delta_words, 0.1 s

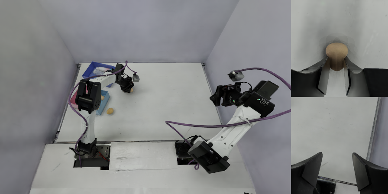R 383 556 346, -18 57 80, 97 -1 22, 61. L -115 833 570, 54 82 18, 32 0 -95, 24. Camera 855, 1 86 52, 100 -2 0

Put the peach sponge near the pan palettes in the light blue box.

R right 0 open 1 L left 13 up 49 near 10 cw 2 tipleft 1 close 24
